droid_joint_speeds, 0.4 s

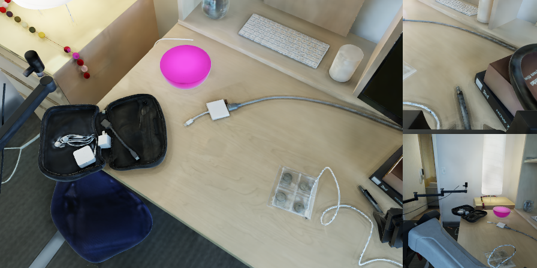R joints -35 160 137 -36 -60 -62, 563 -237 16, 71 56 -43, 66 -75 10, 39. Camera 152 23 774, 43 26 -87, 51 -86 0

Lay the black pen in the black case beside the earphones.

[-0.01, 0.03, 0.03, -0.01, 0.00, -0.01, 0.46]
